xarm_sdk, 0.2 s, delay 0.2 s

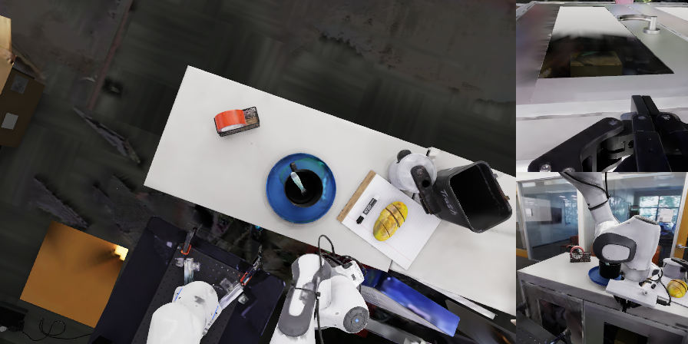R 351 -310 -15, 15 15 -98, -14 98 13, 3. Camera 487 -8 1003, 4 2 -100, 44 -90 0
arm.set_servo_cartesian([350.9, -309.7, -15.1, 172.7, 9.4, -172.9])
arm.set_gripper_position(30)

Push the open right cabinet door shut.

arm.set_servo_cartesian([329.4, -303.3, 95.2, 179.5, 0.6, -174.2])
arm.set_gripper_position(622)
